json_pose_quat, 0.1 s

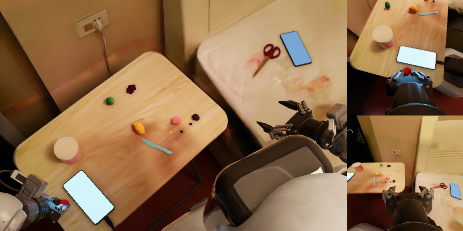R 298 -340 291, 80 20 -57, 25 -97 1, 90. L 374 267 135, 17 -30 -94, -87 -50 0, 23. Camera 24 99 1187, 39 -20 -90, -47 -88 0
{"right": {"position": [0.298, -0.340, 0.291], "rotation": [0.053, -0.879, -0.114, -0.459], "gripper": 0.090}, "left": {"position": [0.374, 0.267, 0.135], "rotation": [0.088, 0.852, -0.494, 0.151], "gripper": 0.023}}

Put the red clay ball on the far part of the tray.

{"left": {"position": [0.373, 0.267, 0.140], "rotation": [0.087, 0.851, -0.495, 0.151], "gripper": 0.000}}
